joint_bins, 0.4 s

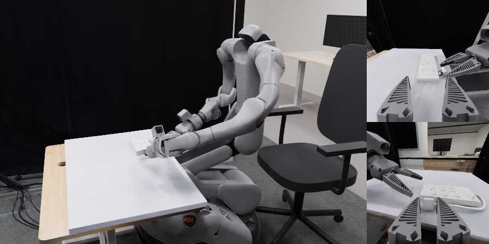R joints -104 -26 -41 -134 22 -30 -43, 457 -2 37, 89 18 -41, 20 -98 0, 54. L joints 45 45 51 -65 -33 -6 -71, 533 65 47, 4 -88 -47, -100 -4 0, 119. Camera 867 1419 701, -32 -88 -34, -94 35 0

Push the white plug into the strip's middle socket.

127 133 130 129 124 125 130 43 128 128 128 128 128 128 128 253
